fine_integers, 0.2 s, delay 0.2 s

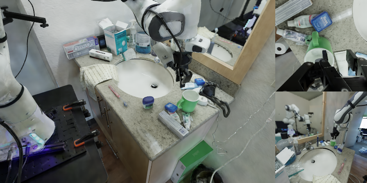R 609 -156 144, 11 -9 -99, 30 95 -5, 40. Camera 177 -518 597, 37 62 -70, 87 -50 1
60861,-15622,14418,4605,29778,-1068,3969

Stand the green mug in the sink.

65402,-16927,13362,5066,29784,-863,3977
